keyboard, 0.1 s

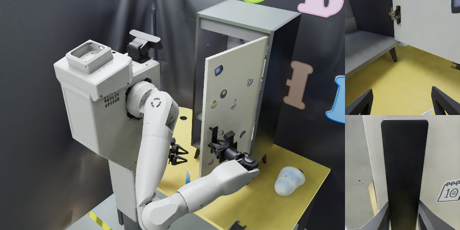R 187 951 1166, -60 6 80, 80 0 60, 31. L 76 1257 1423, 98 13 -12, -13 0 -99, 69. Camera 1461, 0 56 83, 100 0 0

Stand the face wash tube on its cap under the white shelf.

R> x31 L> a13 f25 s2 e2 j1
